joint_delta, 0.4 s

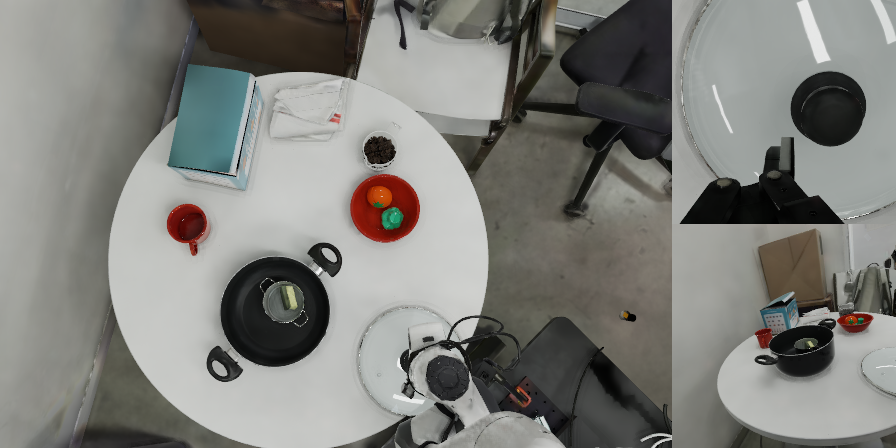R joints 7 13 -6 -165 16 177 -24, 333 -16 125, -1 0 -100, -16 99 0, 60. Camera 519 52 1471, 11 -11 -99, -70 -71 0

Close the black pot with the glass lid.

R496517507512512510485501
